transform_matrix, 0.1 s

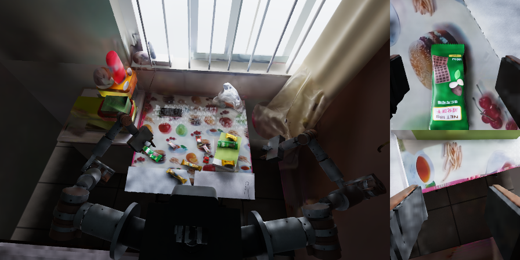R 466 -398 131, 12 42 -90, 97 -25 1, 44. L 464 304 94, -25 -45 -86, -87 49 1, 63. Camera -93 -3 1249, 53 2 -85, 6 -100 1
right matrix: 0.223 0.968 0.117 0.466 0.873 -0.252 0.417 -0.398 0.434 0.010 -0.901 0.131; gripper: 0.044
left matrix: -0.414 -0.874 -0.255 0.464 -0.751 0.486 -0.446 0.304 0.514 0.006 -0.858 0.094; gripper: 0.063

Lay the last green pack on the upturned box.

right matrix: 0.224 0.968 0.117 0.452 0.877 -0.252 0.410 -0.415 0.426 0.011 -0.905 0.133
left matrix: -0.400 -0.877 -0.265 0.491 -0.731 0.480 -0.485 0.340 0.552 -0.001 -0.834 0.086; gripper: 0.064
